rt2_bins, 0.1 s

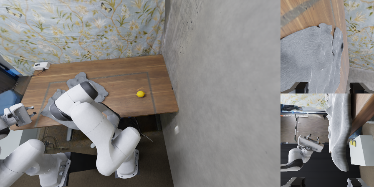R 208 47 40, 27 96 -3, -1 -3 -100, 51. L 400 459 126, 59 -69 -43, 34 -27 90, 50. Camera -70 -350 1016, 50 -6 -87, -14 -99 -1

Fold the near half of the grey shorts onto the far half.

0 132 132 125 127 128 128 89 128 128 127 128 128 129 92
